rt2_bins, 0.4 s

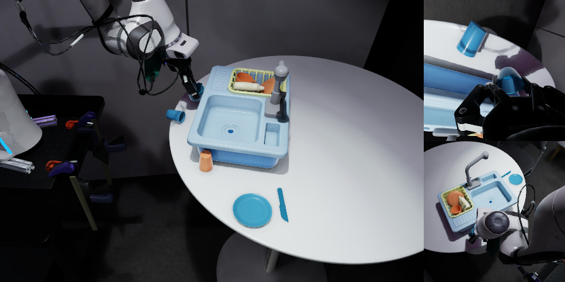R 547 169 55, 35 8 -94, -16 99 2, 60. Camera 589 -720 686, 1 72 -70, 100 -2 0

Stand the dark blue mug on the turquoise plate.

0 119 98 176 129 129 127 198
